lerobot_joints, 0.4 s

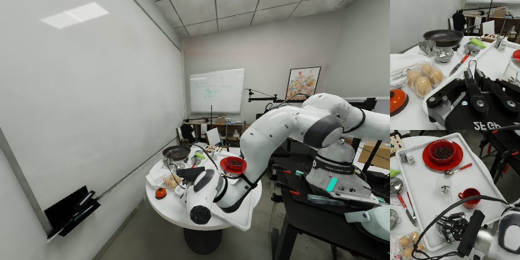R joints 50 71 -15 -69 -62 106 -45, 671 264 126, 55 -78 -28, -81 -58 2, 13. Camera 356 768 585, 48 -84 -26, -87 -49 -3
{"j1.pos": 50.5, "j2.pos": 70.7, "j3.pos": -15.0, "j4.pos": -69.1, "j5.pos": -62.2, "j6.pos": 105.8, "j7.pos": -44.6, "grip.pos": 15}

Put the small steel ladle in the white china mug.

{"j1.pos": 50.4, "j2.pos": 70.5, "j3.pos": -15.0, "j4.pos": -68.6, "j5.pos": -61.3, "j6.pos": 105.3, "j7.pos": -44.2, "grip.pos": 0}
